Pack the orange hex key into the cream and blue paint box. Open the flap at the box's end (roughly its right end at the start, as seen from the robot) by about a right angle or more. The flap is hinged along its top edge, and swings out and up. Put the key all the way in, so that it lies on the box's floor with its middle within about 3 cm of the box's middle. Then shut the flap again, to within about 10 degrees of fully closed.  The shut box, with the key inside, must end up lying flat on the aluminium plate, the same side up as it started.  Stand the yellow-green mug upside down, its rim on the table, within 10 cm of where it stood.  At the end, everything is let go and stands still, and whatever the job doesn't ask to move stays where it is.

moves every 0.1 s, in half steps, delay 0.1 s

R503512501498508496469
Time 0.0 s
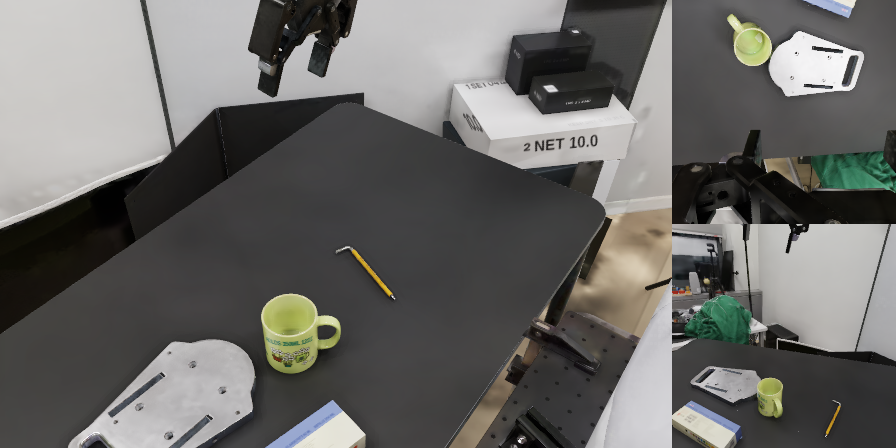C542 R487590401474596491448478417088e571503310

R505524502498516492469
R511544504496532487472
R515560508498542481481
R520570510498548477491
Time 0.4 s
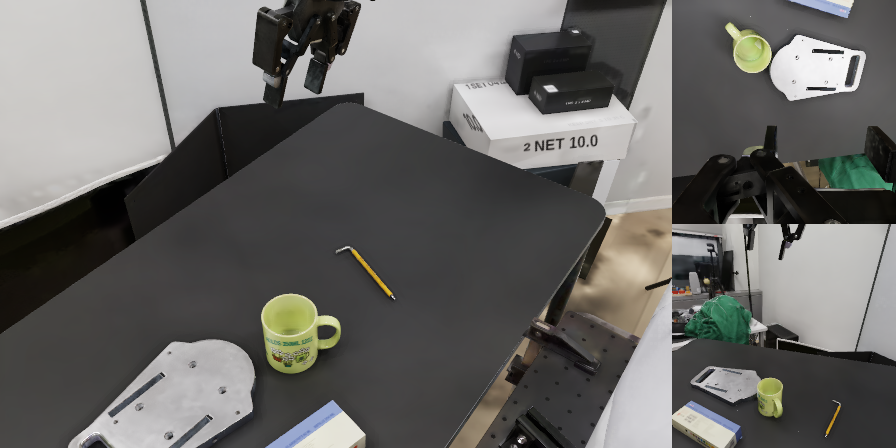C542 R487592400475596490443477421066e570503310

R521576512498552477500
R522574514498552477500
R522574514498554477500
R525572515497554475500
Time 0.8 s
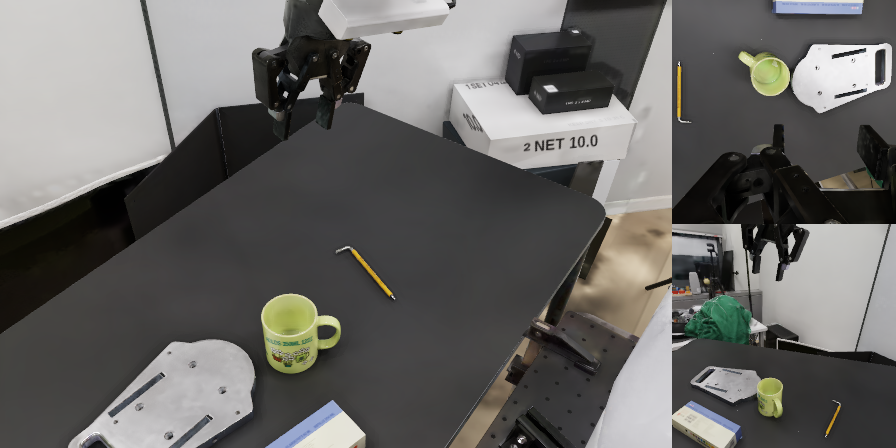C542 R490604401484598492422483440057e566503312

R522572514497554475500
R523572516497554475500
R521574516499552474500
R521574516496552478500
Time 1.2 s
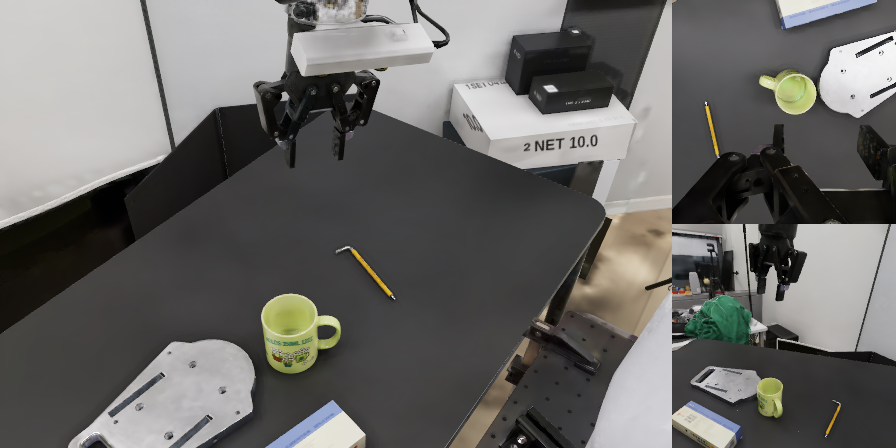C542 R493615401494599491407491464057e561503316

R520574515495554480500
R520574515491554486500
R520572515489554492500
R518572514488556497500
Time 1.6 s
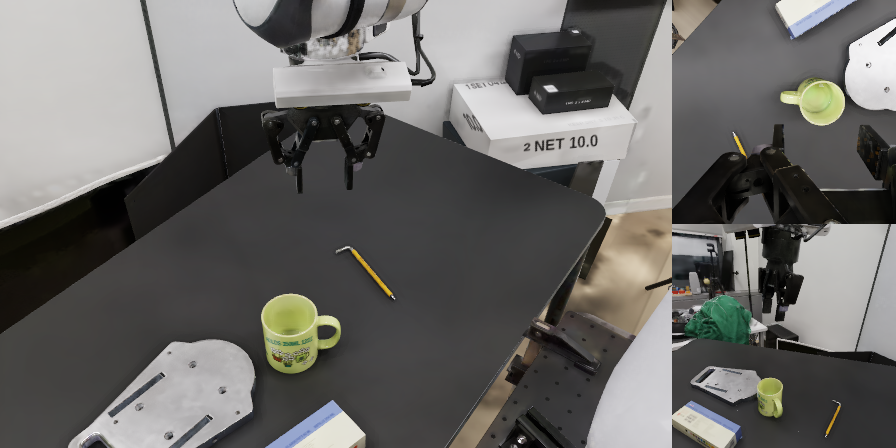C542 R496626402500599488401499489057e555504322

R512572512485558501500
R512572512483558502500
R514572511483558502500
R512572512484558503500
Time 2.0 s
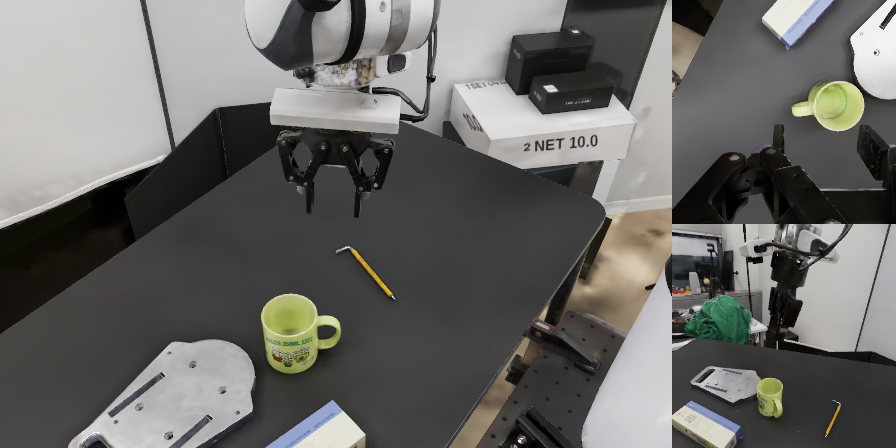C542 R499636403496598481401499516057e550506328

R511572513485558505500
R511572513486558507500
R514574511486558507500
R516574510486558507500
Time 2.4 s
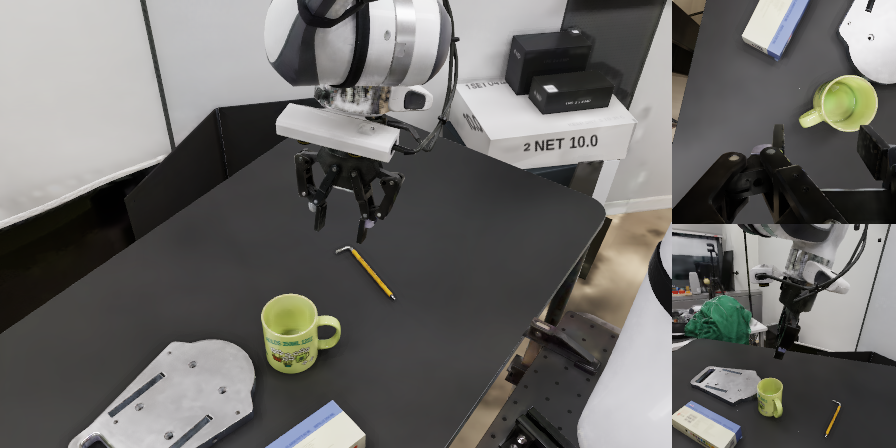C542 R501647404487596475409499542057e545509335

R516572510486556507500
R514572511489556510500
R514572511490558511500
R514572511491556513500
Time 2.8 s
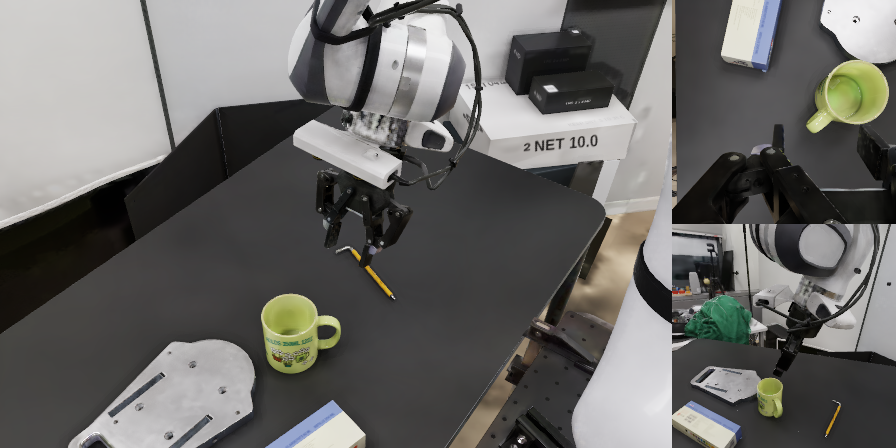C542 R503658405476593474425499566057e542512342

R515572508492554515500
R516572510494552514500
R516574510494552514500
R513574509494552516500
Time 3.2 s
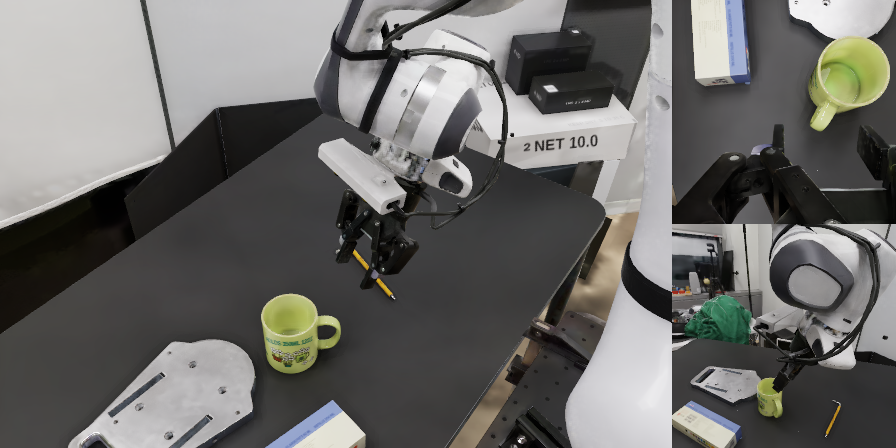C542 R505668406462590478447498585057e540516348

R513574509494550516500
R511554508496534511500
R509548509498530510500
R504540513500530509500
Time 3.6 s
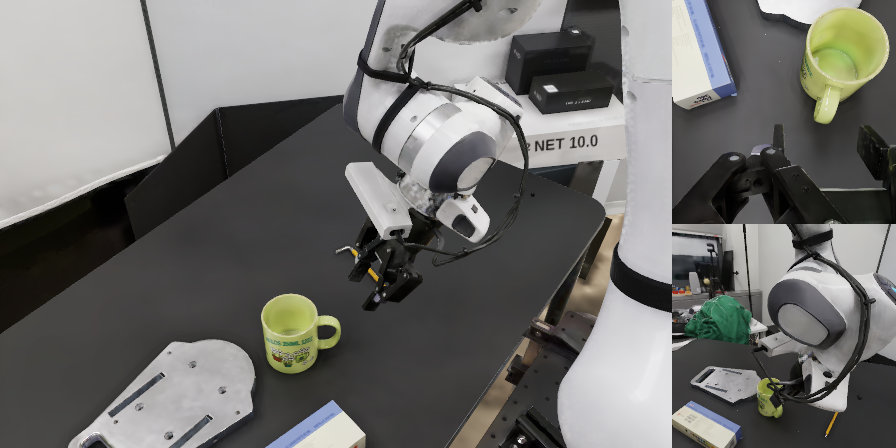C542 R508678406452586485469499595057e539521355

R502538517500530509500
R502532517499522507500
R503530516501520506500
R500526518501516506500
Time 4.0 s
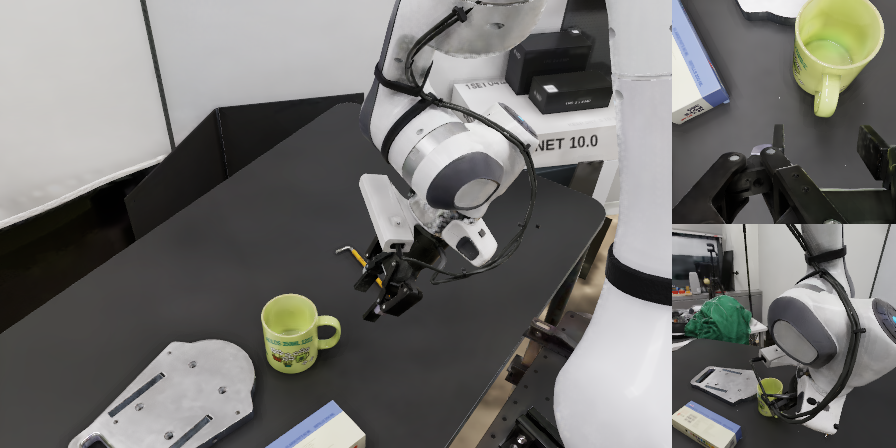C542 R509683406447584490482500598057e539524359

R499524516501516506500
R499524516501516506500
R498520514503512505500
R498518514503512505500
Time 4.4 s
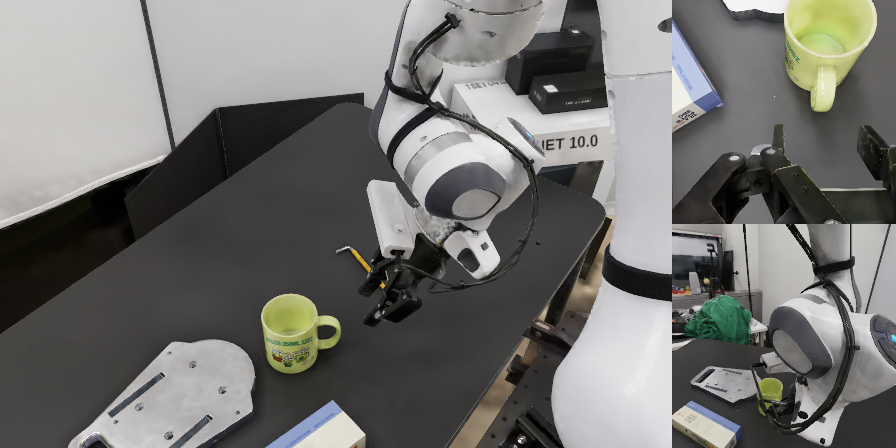C542 R510686406445583494490501600057e539526361

R498518514501512506500
R496514515503508505500
R495510513503504505500
R493506512
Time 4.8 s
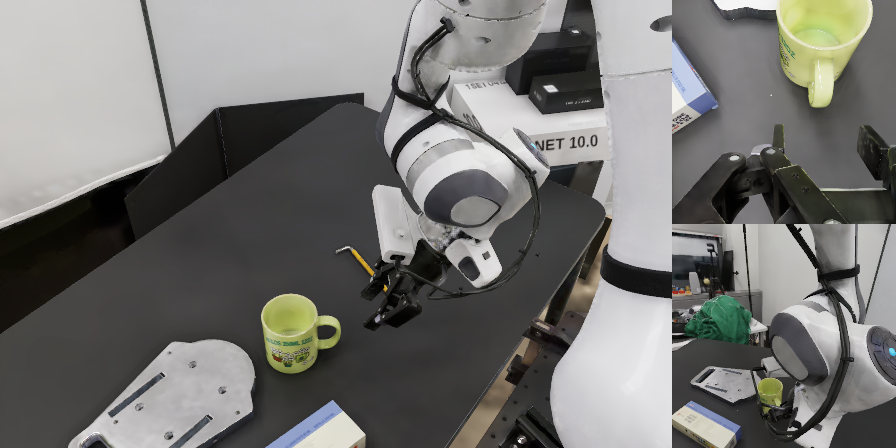C542 R510688407444583496495501600057e539528363

R493502512
R493502512
R493500512
R494502510
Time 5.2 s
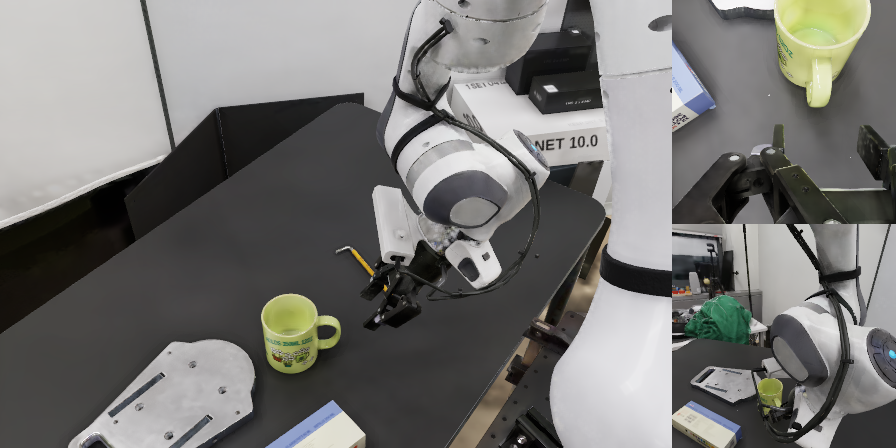C542 R510688407444583497495501600057e539528363

R496502506
hold
hold
hold
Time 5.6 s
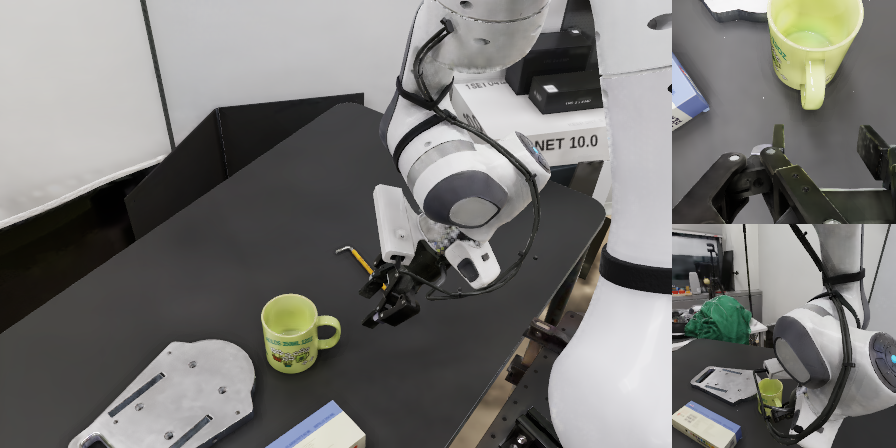C542 R510689408443582497496500600057e539529364

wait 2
R493510499
R487520500
R477540498
R471556499499498498500
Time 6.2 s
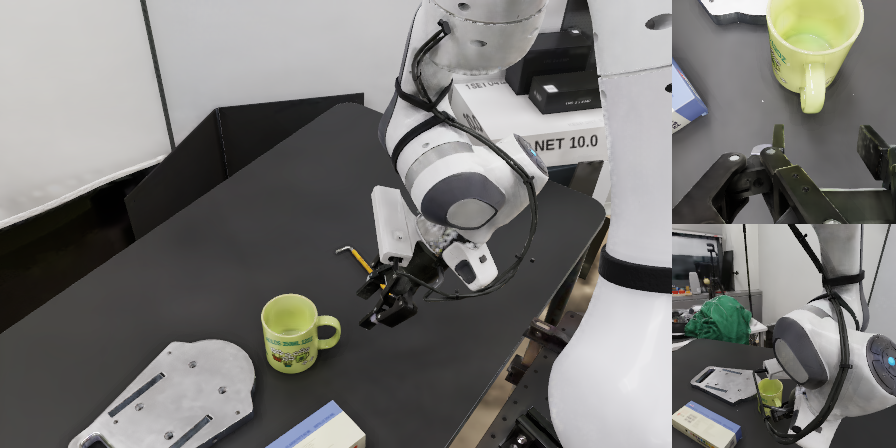C542 R508690408442581498496500600057e539530365

R478550500
R479552501500496496494
R481548502500498496494
R487536504502498495495
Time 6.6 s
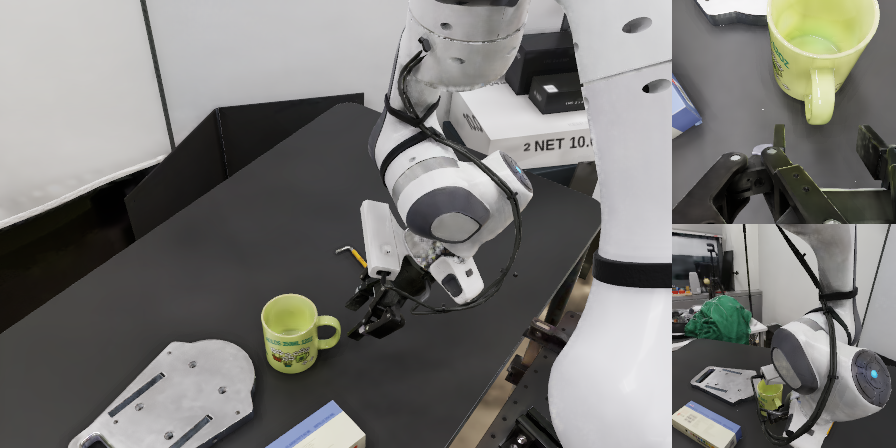C542 R505695408441581497495501600056e537534368

R487534502501498493500
R489530501501498493500
R489528501501498493500
R494524501501498493500
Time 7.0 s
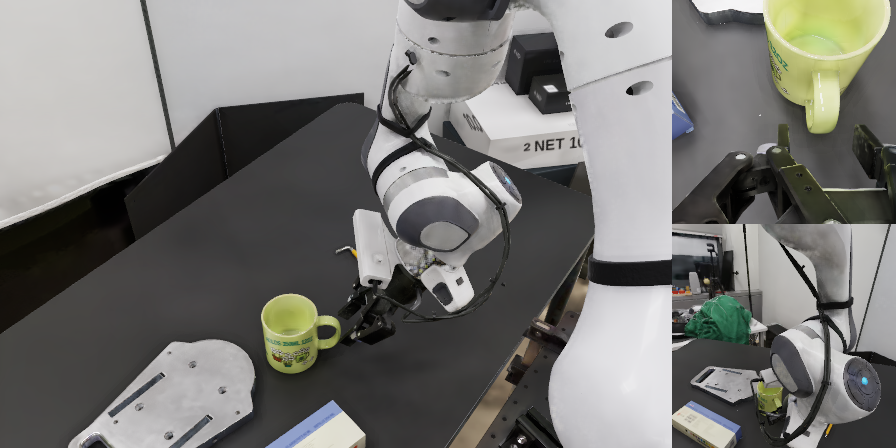C542 R501700408440580496495501600051e535539371

R496522502501498493500
R496522502501500493500
R496522502501500493500
R497520499503500492500
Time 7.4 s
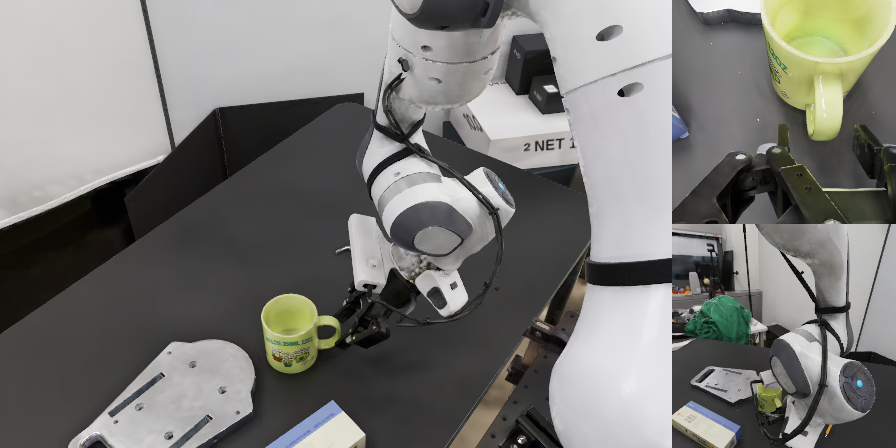C542 R500702408440580496495501600051e534541372

R497520499503498492500
R502516499503498492500
R504512500500498491500
R507508501500498491500
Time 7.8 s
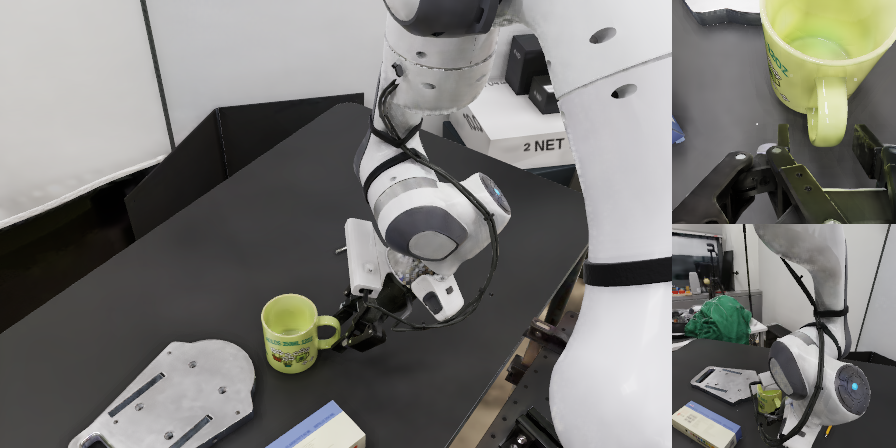C542 R498704408440580496495501600051e533542373

R507506501500498491500
R507506501500498491500
R508506498500498491500
R505506497501500493500
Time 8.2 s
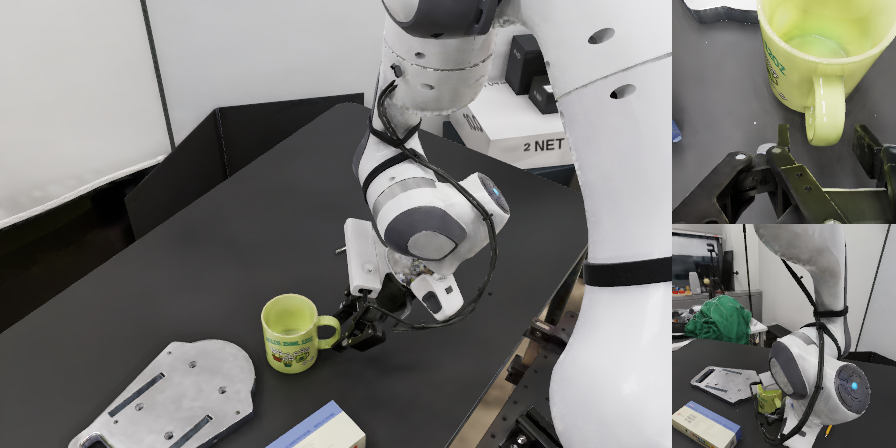C542 R499704408440580497495500600051e533543373

R504504498
R504502498
hold
hold
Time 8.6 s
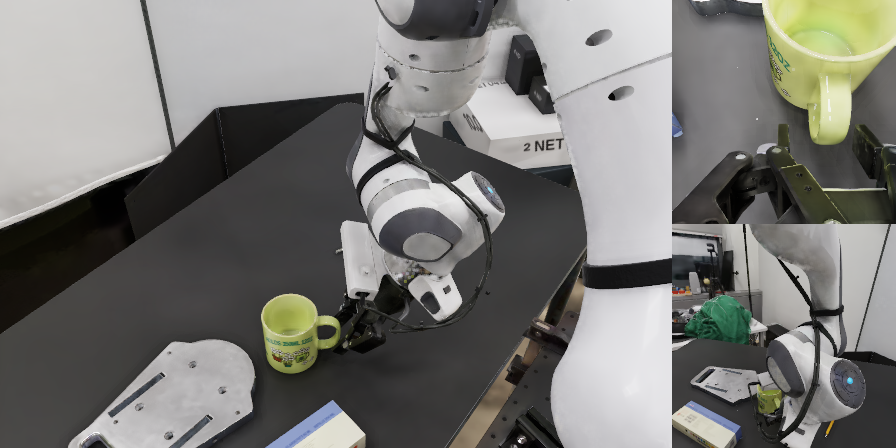C542 R499705408443582496493500600051e532543372

hold
hold
hold
hold
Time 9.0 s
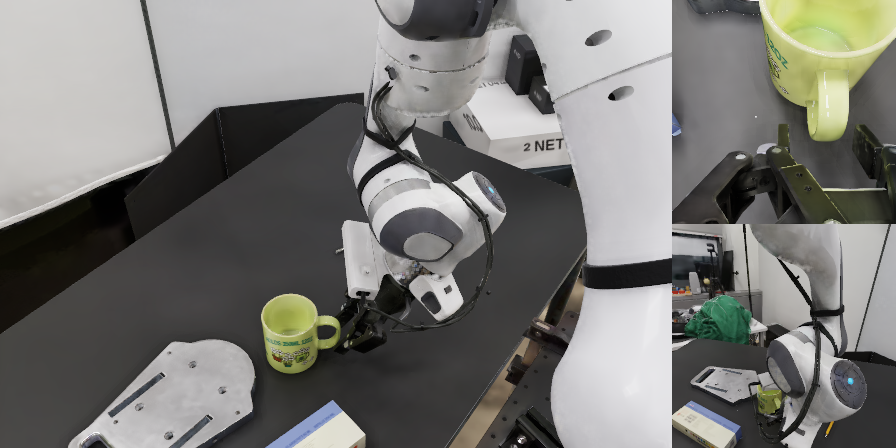C542 R499705408443582497494500600051e532543372

R499498498498500501460
R499498498498500501460
R499498498500498500460
R499498498500498500461
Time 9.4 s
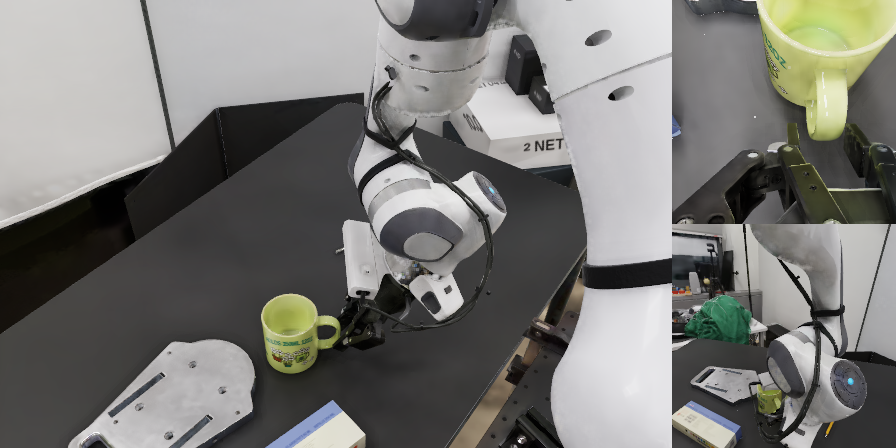C542 R499705408443582497495500600034e532543372

R499498498500498500470
R499498498500498500480
R499498498500498500482
R499498498500498500482
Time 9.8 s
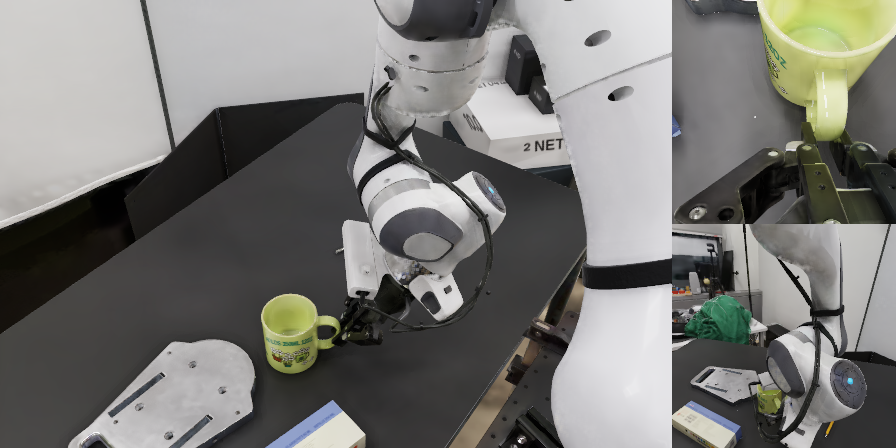C542 R499705408443582497495500600018e532543372

R499498498500498500482
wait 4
R499498503498490501490
R499498507498484501490
R496498520499472503490
R493500528499464503490
R488502535499458503490
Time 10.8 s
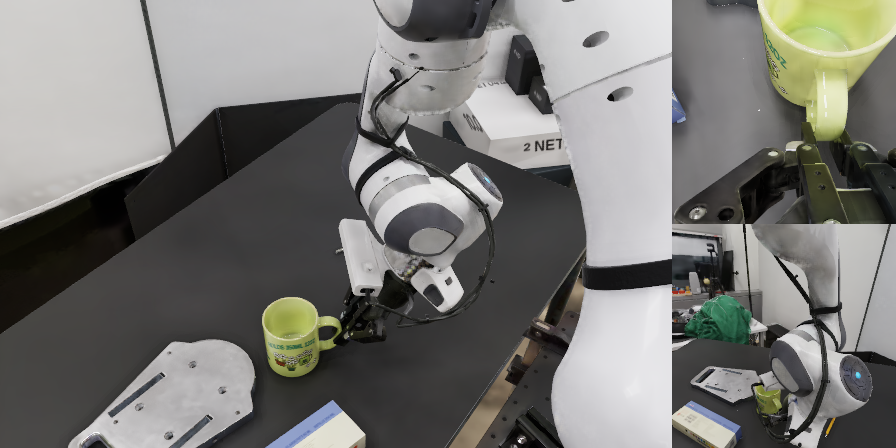C542 R500705408445583490483500599018e531543372

R485504538499456503490
R483506535499462503490
R483508530499466503490
R487508524497476504490
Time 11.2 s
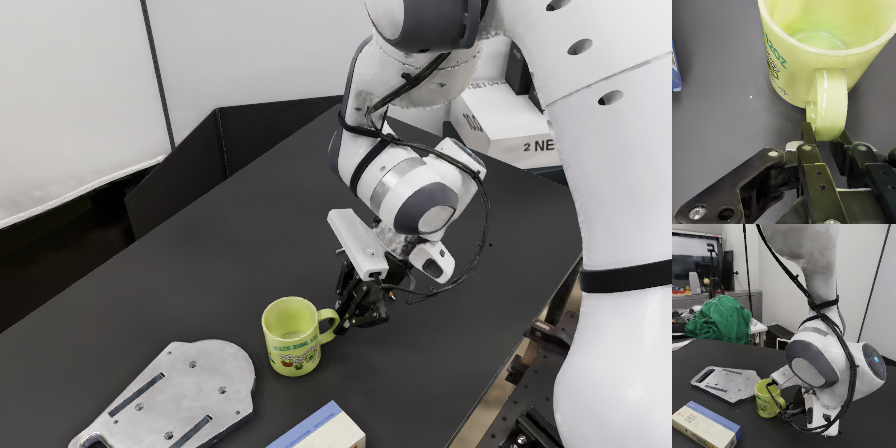C542 R499704412448583479461500592018e530545373

R491510518497482504490
R493510512497490504490
R495510509
R496508506
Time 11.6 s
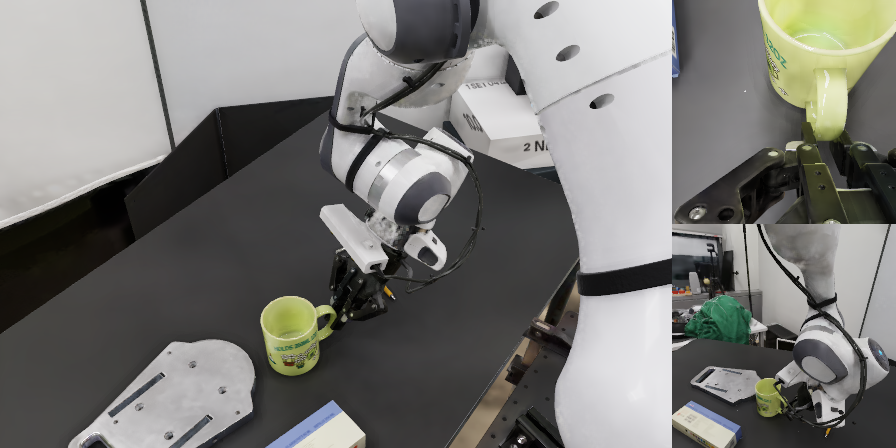C542 R498704414450583474453500588018e529547374

R498508505
R498508505498500501531
R498506505498502501531
R497504504500502500530
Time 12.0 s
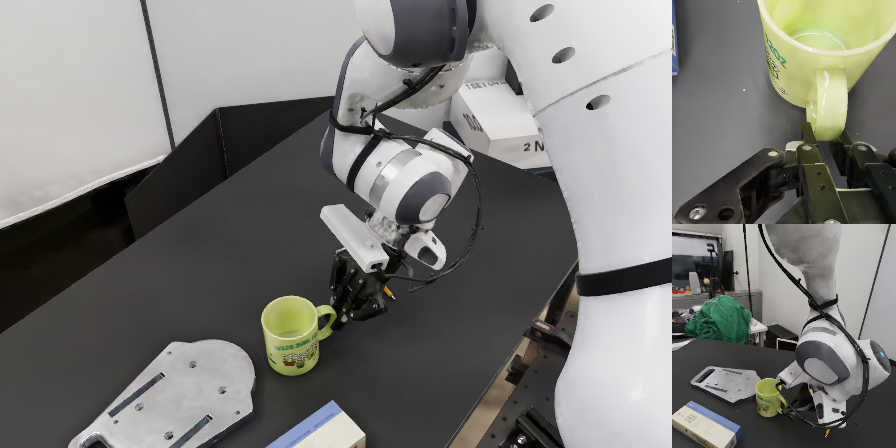C542 R498704414450582473452500588018e529548374

R499500503500502500522
R498498501500502500513
R498496501500502500505
hold
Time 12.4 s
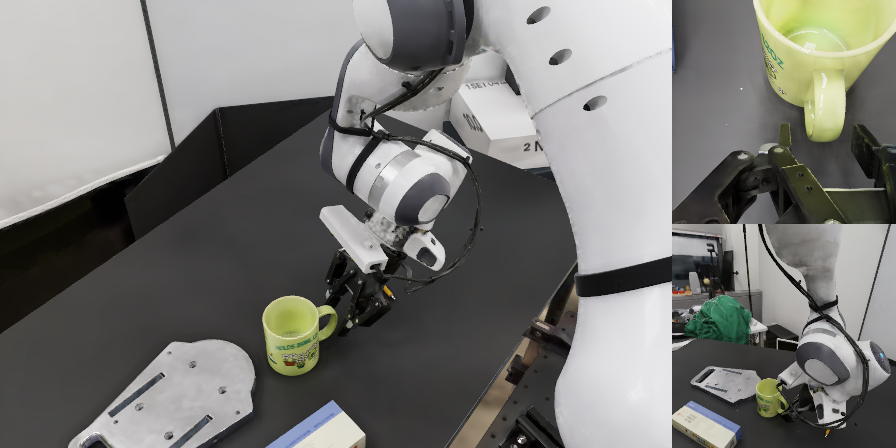C542 R497705415450582472452500588048e529549374

hold
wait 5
R500496500497500508500
R500494500494500514500
R501492502488500526500
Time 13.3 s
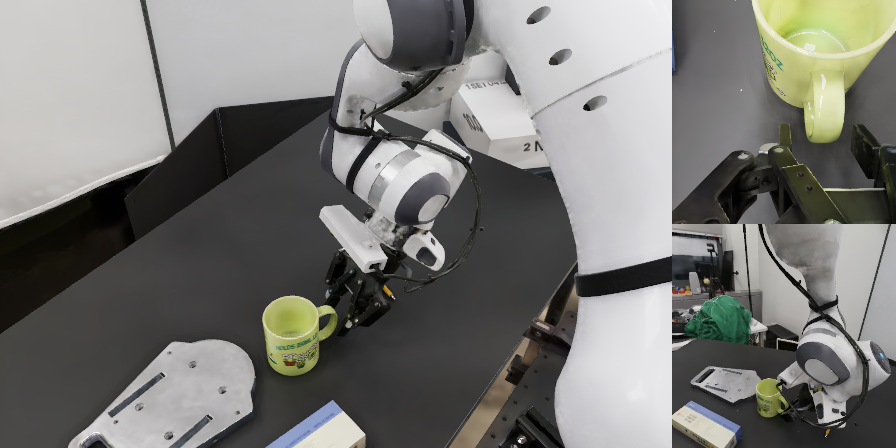C542 R497705415449581472453501588048e529549375

R506492508483500535500
R510498511482498542500
R512504512481498544500
R511508510481496544500
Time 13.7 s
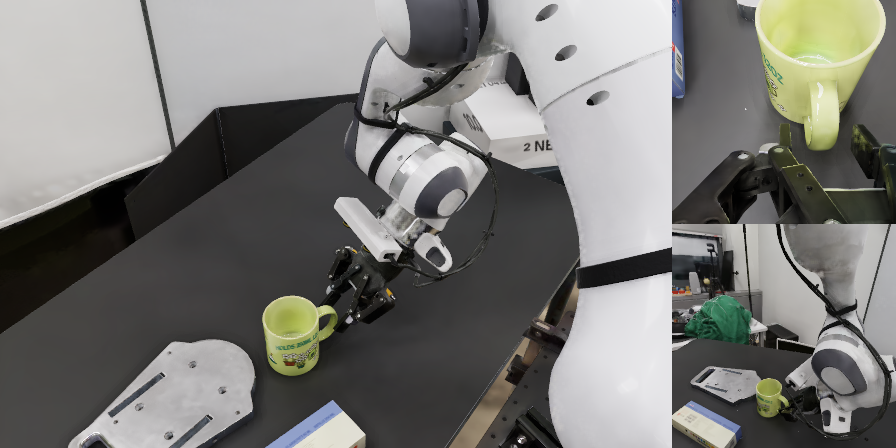C542 R497702414437570466454503589048e535551378

R506510508481496544500
R500510509486496540500
R497510508489496537500
R496510506493494528500
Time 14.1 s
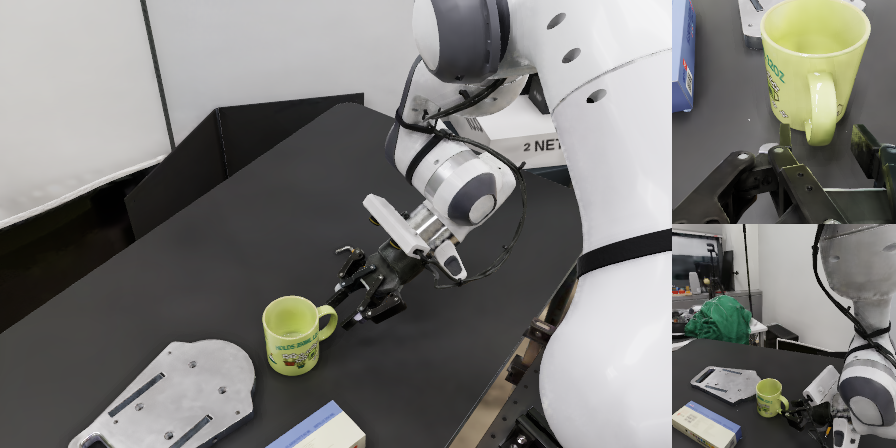C542 R499700415425552460455504589048e544560384

R496510506497494521500
R495510504501494515500
R495508504503494512500
R496508502504494509500
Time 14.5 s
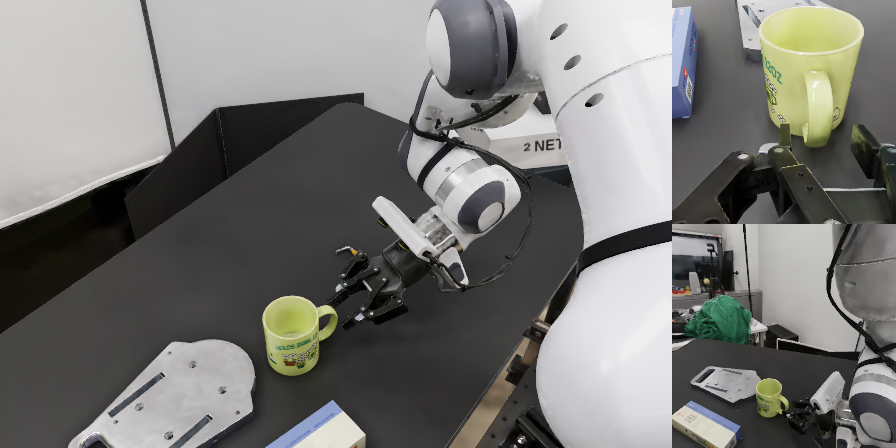C542 R498701415421544458455503589048e547565387

R498506501503496507500
R501506502503496507500
R503506501503498505500
R503506501
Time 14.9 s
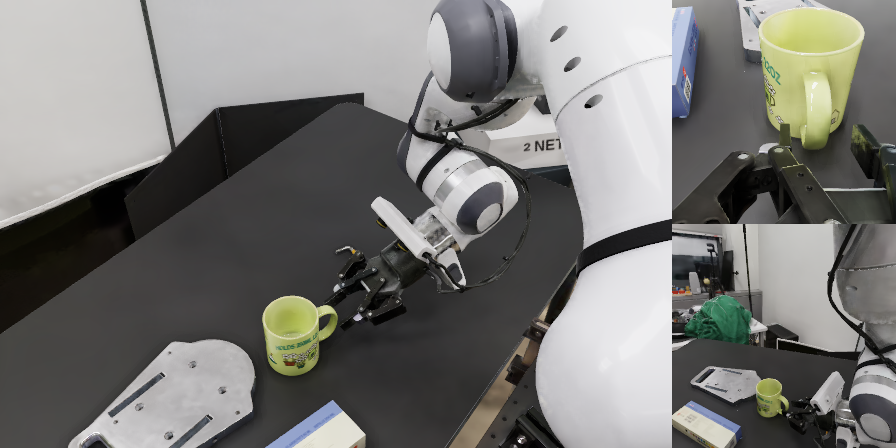C542 R498701416421543457453502588048e548566387

hold
hold
hold
hold
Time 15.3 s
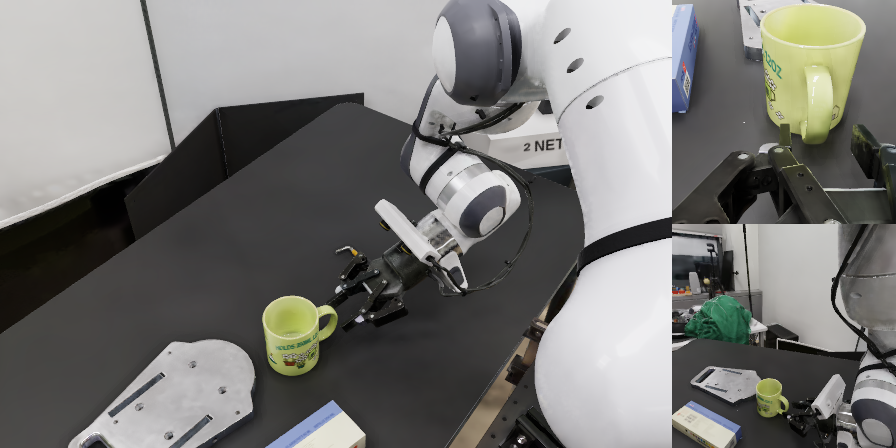C542 R498702416420542457453500588048e549568388

hold
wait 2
R497500495499500498491
R493502490499500498491
R493502490499500498493
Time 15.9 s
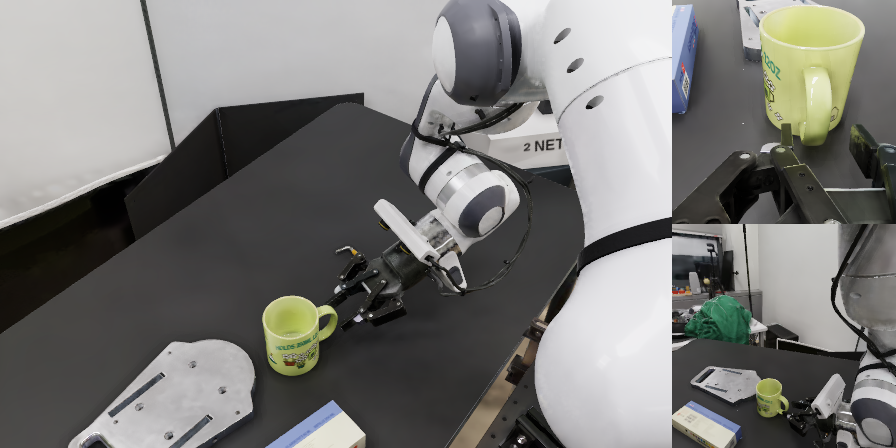C542 R498702416420542457453500588043e549568388

R489506487
R490508485
R490510485
R491510486
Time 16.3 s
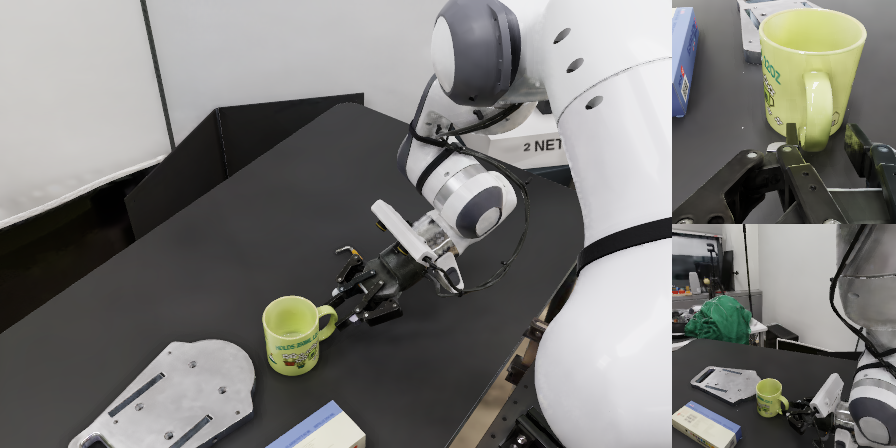C542 R497702415420541457453500588039e549568388

R493510486
R495508489
R497508493
R497508495
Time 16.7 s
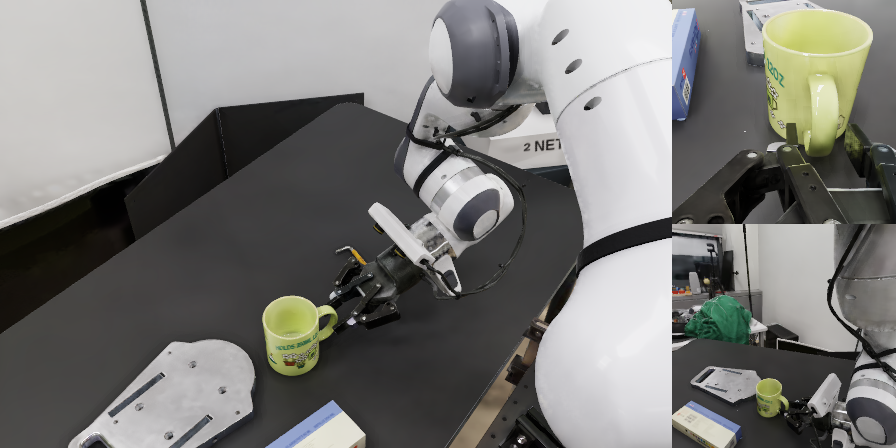C542 R496702414420541456452500588039e548568388

R499506494
R498506496
R499504498
hold
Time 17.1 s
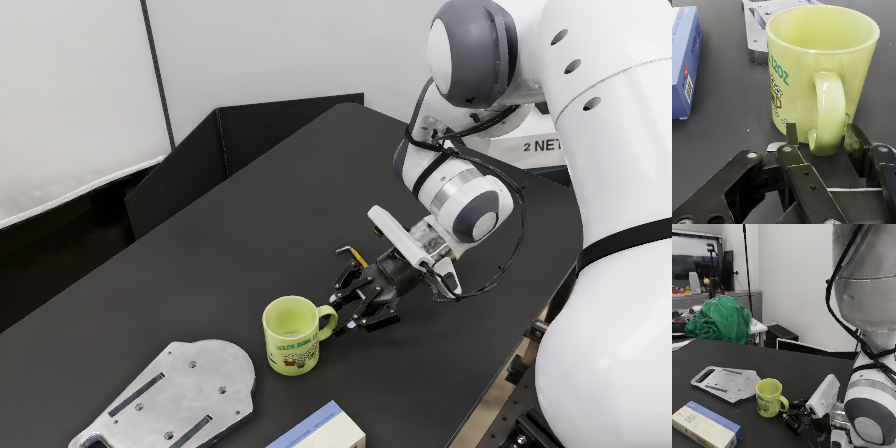C542 R496703413420542456452501588039e548568388

R497498504
R500496504
R499494503
R501494502
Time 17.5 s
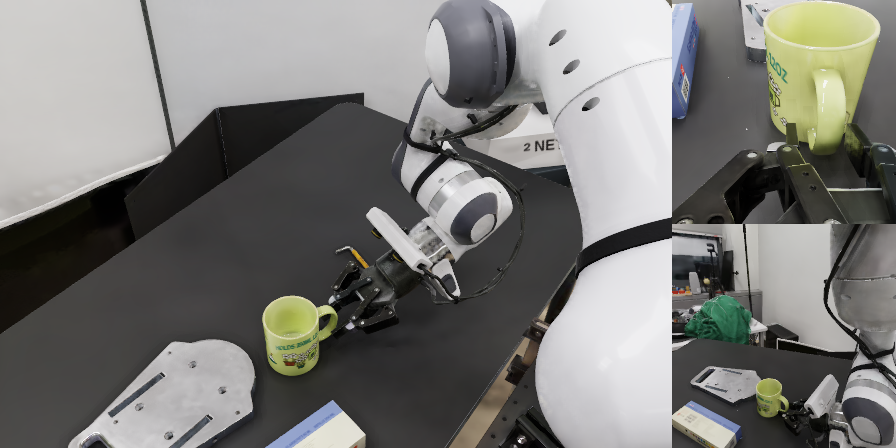C542 R495704413420542457453501588039e547568388

R503494501
R503496501
hold
hold
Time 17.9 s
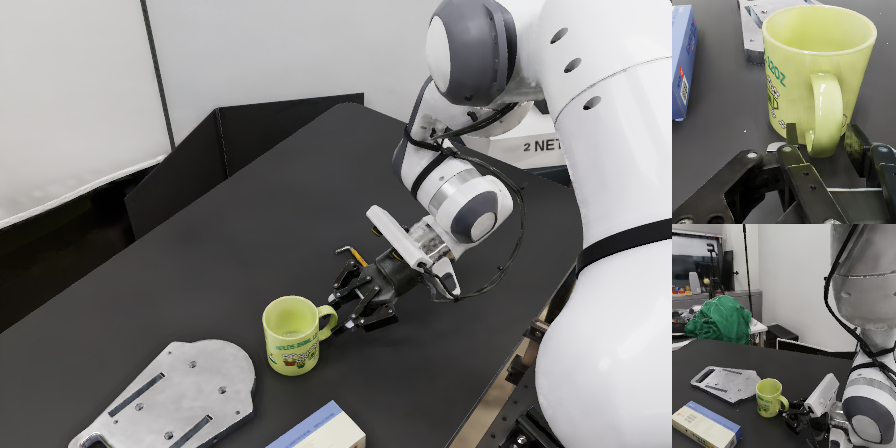C542 R495703413420542457453501588039e547568387

hold
R502502499500498500460
R500502500500498500460
R500502500500498500463
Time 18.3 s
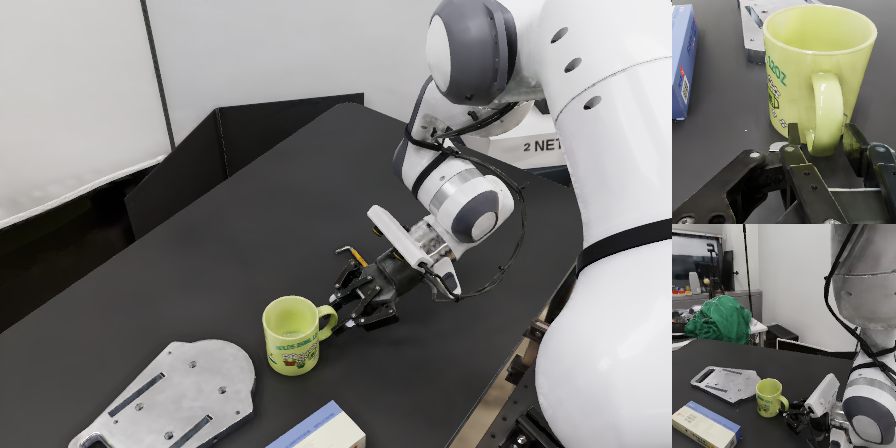C542 R496703413420542457453501588032e547567387

R500502500500498500472
R500502500500498500482
R500502500500498500482
R500502500500498500482
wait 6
R500480500
R499458498
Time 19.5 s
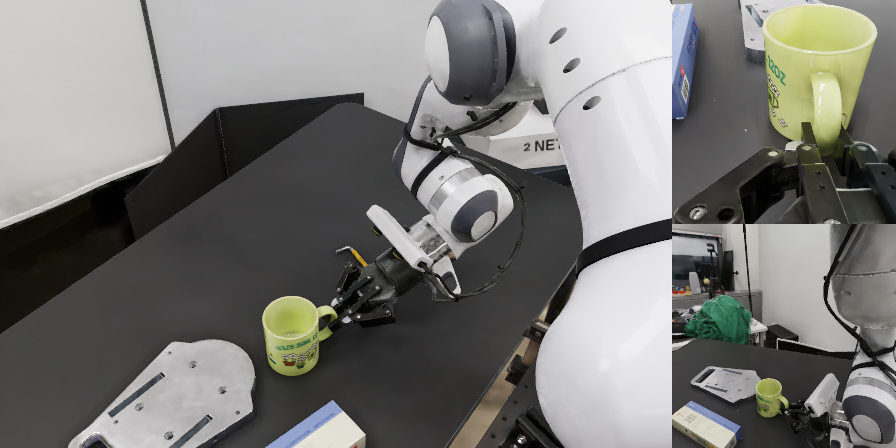C542 R496703413420543457453500588018e547567387

R496422502
R493386503
R470364521495500507490
R448354536488502512490
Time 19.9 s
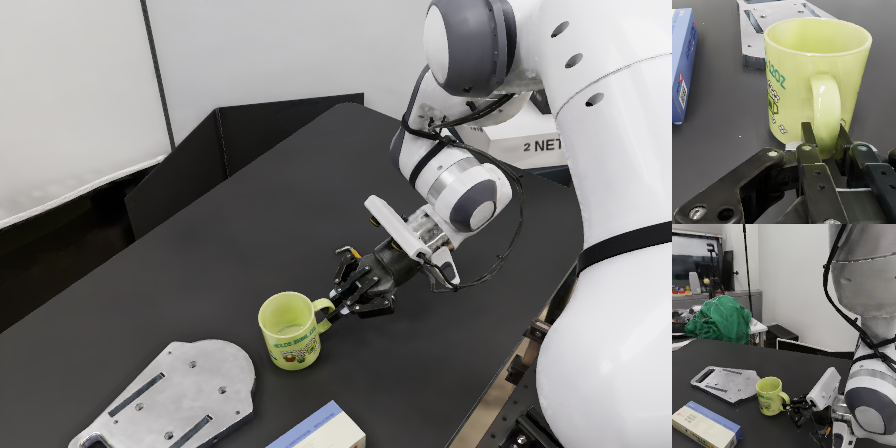C542 R495699415421544457452499588018e546564386

R440372542485502514490
R439394543485502514490
R448424536486502511490
R459442526485502510490
